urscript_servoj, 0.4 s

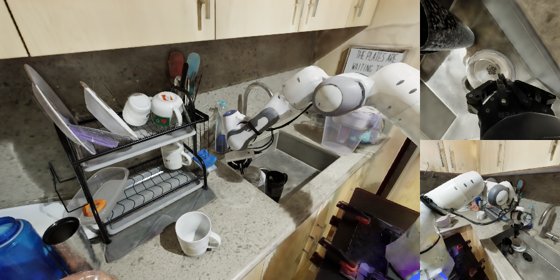R joints -14 61 6 -78 -18 128 53, 656 -135 85, -19 -12 -97, 76 61 -23, 5. Camera 223 600 790, 57 -64 -52, -75 -66 -2
servoj([-0.2401, 1.0641, 0.1029, -1.3630, -0.3197, 2.2320, 0.9183])
rq_move(241)

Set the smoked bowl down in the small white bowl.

servoj([-0.2309, 1.1203, 0.0964, -1.3033, -0.3236, 2.2552, 0.9256])
rq_move(197)
